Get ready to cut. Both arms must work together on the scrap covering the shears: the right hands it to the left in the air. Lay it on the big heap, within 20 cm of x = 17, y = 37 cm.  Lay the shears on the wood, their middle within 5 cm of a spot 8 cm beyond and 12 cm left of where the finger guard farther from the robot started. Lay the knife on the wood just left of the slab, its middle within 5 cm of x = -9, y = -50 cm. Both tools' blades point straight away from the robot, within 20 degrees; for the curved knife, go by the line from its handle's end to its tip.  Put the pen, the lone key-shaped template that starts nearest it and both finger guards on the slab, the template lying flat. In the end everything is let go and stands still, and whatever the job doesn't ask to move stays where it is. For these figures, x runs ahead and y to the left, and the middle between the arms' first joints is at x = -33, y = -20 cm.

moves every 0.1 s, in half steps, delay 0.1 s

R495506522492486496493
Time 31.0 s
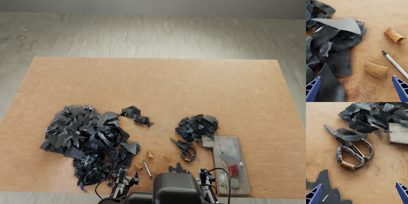C560 R569802299492556582599498512104e582741180 L459808298515561577599497483104e441741183

R490514542482474491493
R491508558482468489488
R489506560482468489492
R491510558483468487488
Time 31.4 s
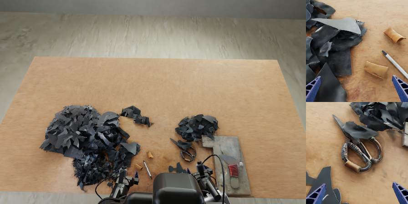C560 R566805306481567572595496530093e596747194 L459808298515561577599497483104e441741183

R491510558482468489492
R491512558482468489488
R491512558483468487491
R491514556481468489488
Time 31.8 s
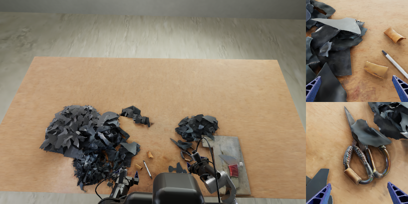C560 R564808316471578556585495552078e610751220 L459808298515561577599497483104e441741183

R491514556481468489492
R493514556481470487488
R491514554481470489491
R493512556481468489495
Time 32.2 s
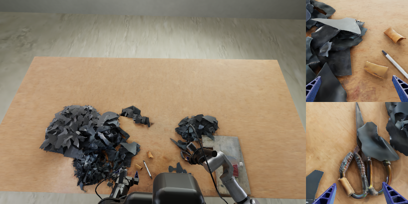C560 R561811327467587536571498571064e612749246 L459808298515561577599497483104e441741183

R493514556481470489500
R490512550482472491500
R492512540484478491500
R494510534486482493500
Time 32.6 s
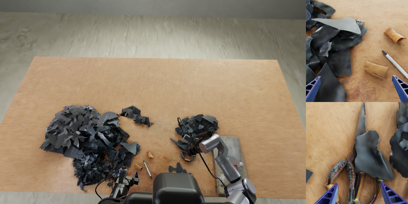C560 R560814338468593515552504585061e606745268 L459808298515561577599497483104e441741183

R495506520492490498500
R499504516494494498500
R497506512492490496500
R493502516494490496500
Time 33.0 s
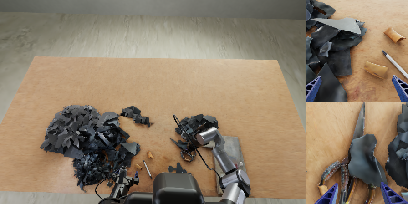C560 R559815341469595508546508588061e600743276 L459808298515561577599497483104e441741183

R495504512494492498500
R498504510494494498500
R498504510496494498500
R496502510496494498500
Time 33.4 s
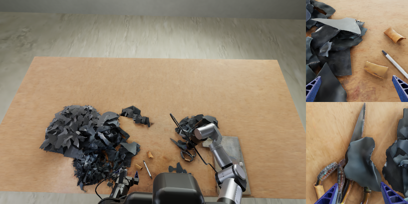C560 R559816344471596502541510591061e595740282 L459808298515561577599497483104e441741183

R496504510494494498500
R498502506
hold
hold
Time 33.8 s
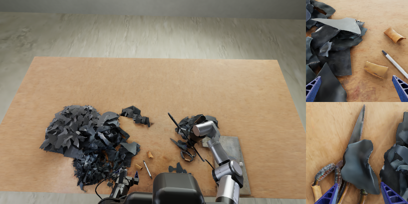C560 R558816345472596500539512591061e592739285 L459808298515561577599497483104e441741183

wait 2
R488524499498496502500
R476550501498492502500
R476556501
R484552499
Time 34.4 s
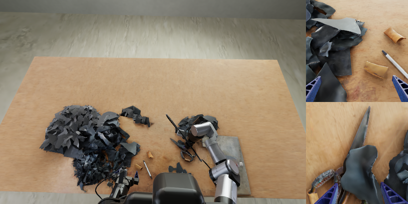C560 R555822345471596497535513593061e588740286 L459808298515561577599497483104e441741183

R490538500
R492526500
R496514502
R496508502
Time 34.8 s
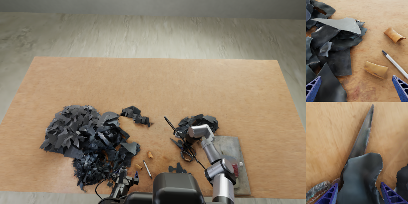C560 R553829345471596497535513593061e583741287 L459808298515561577599497483104e441741183

R498504502
hold
R500500502500500500460
R500500502500500500460
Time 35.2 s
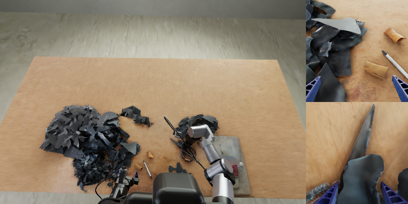C560 R553830345471596497535514593057e583741287 L459808298515561577599497483104e441741183

R498500502500500500460
R498500502500500500460
R500500502500500500460
R500482496
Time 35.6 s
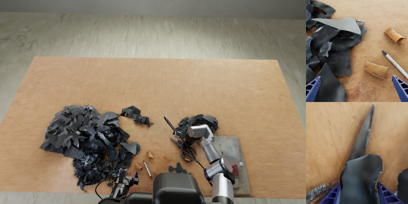C560 R553830345471596497535514593052e583741287 L459808298515561577599497483104e441741183

R498466490
R502438490e551486490
R500416490e554478495
R502446496
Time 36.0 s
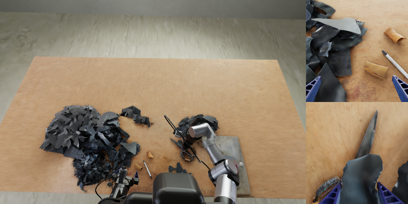C560 R552821343471596497536514592052e588740286 L459808298515561577599497483104e441741183

R498482500
hold
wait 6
R482492497510500508490 L517488519492508492489
R464484496519500517490 L536476538483518485489
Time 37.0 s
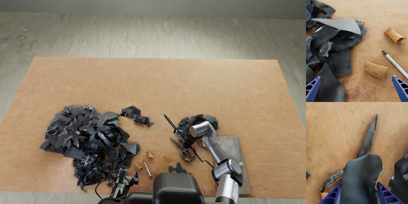C560 R552816343470595498535513593052e592739285 L460808298517563576598496482101e439742185

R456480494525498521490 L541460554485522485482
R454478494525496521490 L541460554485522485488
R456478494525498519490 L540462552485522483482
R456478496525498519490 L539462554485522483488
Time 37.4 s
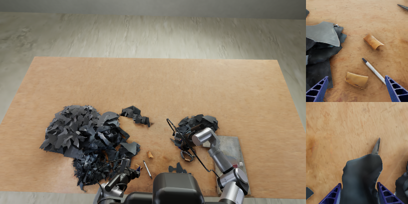C560 R544812342457589513533502594046e600744275 L469802307535569563593480470080e424751202

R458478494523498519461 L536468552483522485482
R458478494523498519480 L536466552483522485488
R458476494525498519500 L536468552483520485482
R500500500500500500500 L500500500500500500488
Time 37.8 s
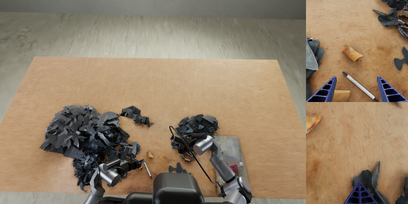C560 R535808341445579527533491594000e603748266 L478795316554571546584463459058e414755225

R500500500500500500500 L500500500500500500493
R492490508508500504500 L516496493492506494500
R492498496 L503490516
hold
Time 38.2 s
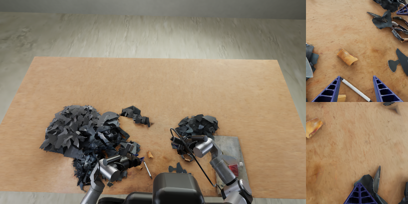C560 R534807341443577529533489594000e604749264 L480794317556570544582461458049e412755231

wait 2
R508508502499492488523
R520516501497486476523
R524520501495482472539
R524520499493482472525
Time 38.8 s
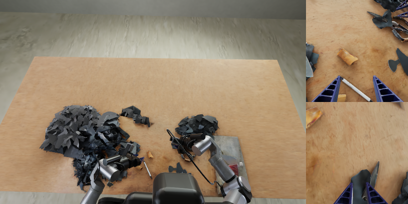C560 R536809341450583524525487596026e603748268 L479794317556570544582461458049e412755231

R522518501495484474528
R516516501497486478517
R512514499497490482510
R506508498496494490500
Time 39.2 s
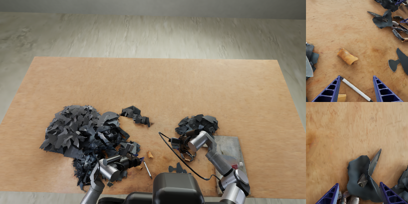C560 R541812341463591518513486598059e600744275 L479795317556571544582461458049e412755231

R504508498498494494500
R506510498498494492500
R506510496497494488500
R506508498497492488500
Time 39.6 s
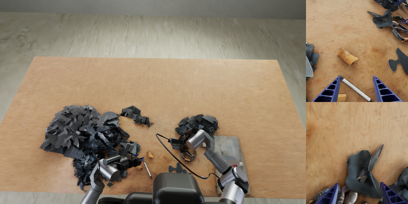C560 R543814341470594515507487599060e598743277 L479795317556571544582461458049e412755231

R508508498498492490500
R506508498498496492500
R500504498e502490510
Re504490506
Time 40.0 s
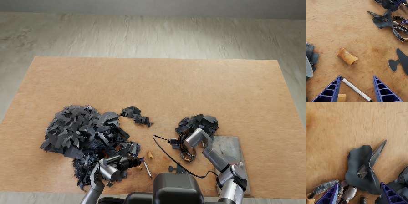C560 R544815341474596513503488599060e597742279 L479795317556571544582461458049e412755231

hold
hold
hold
R502530502500498502500
R504558506502496502500
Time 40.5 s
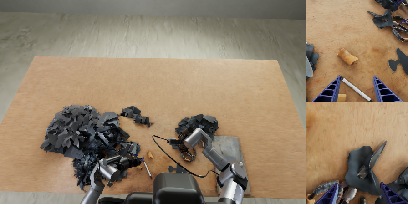C560 R544816342474596513503487599060e597741280 L479795317556571544582461458049e412755231

R498566502
R490558502
R490542502
R494530502e492496510
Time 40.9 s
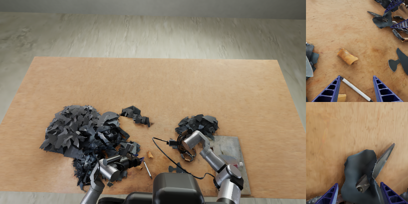C560 R543827343473595513502487599060e593744280 L479795317556571544582461458049e412755231

R496518502e497490512
R500510502
R502504500
hold
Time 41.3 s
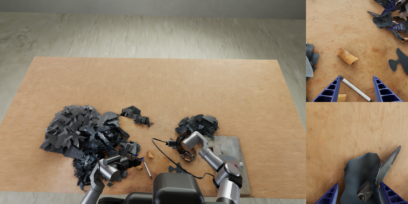C560 R543831343474596513502487599060e592744281 L479795317556571544582461458049e412755231

R498500500500500500460
R498500500500500500460
R498500500500500500460
R498500500500500500460
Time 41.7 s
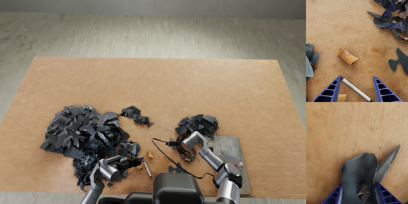C560 R543831343474596513502487599048e592744281 L479795317556571544582461458049e412755231

R498500500500500500460
R498490498
R498480498
R502466494
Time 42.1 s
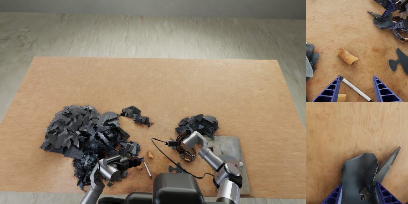C560 R542829343474596513502487599048e593743281 L479795317556571544582461458049e412755231

R504456492
R502442492e532472506
R502434492e532466508
R502458498
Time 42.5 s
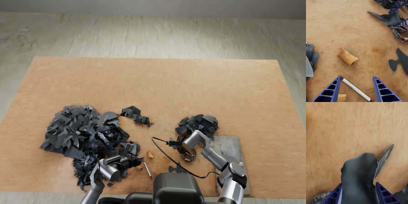C560 R543820341474596513502487599048e597740281 L479795317556571544582461458049e412755231

R500488500
hold
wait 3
R486488497507502514490 L509492512494506496500
R468476496513506529490 L519486523490510492500
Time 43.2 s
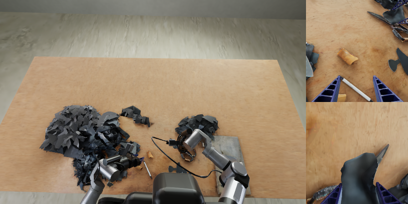C560 R541816341470594515503485599048e600739279 L480794317558571541581459458049e412755234

R462472494514508533490 L520480535490512492500
R458470494514508535490 L520480533488512491500
R460470494516508535490 L522480533488512489500
R462470494516508535490 L523482531488512489500
